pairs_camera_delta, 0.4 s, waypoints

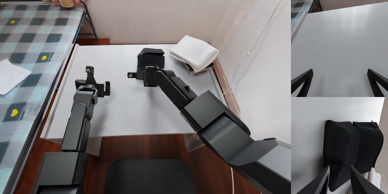R 25 -115 673, -1 -20 98, 2 -98 -20, 36. L -241 -70 640, -9 -46 89, 99 5 13, 99. Base. Camera 572, 0 -50 -86

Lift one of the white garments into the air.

R: position x=+3 y=+2 z=-4 rotation rx=-0.4 ry=+1.1 rz=-0.4 grip=+14 | L: position x=+0 y=+0 z=+0
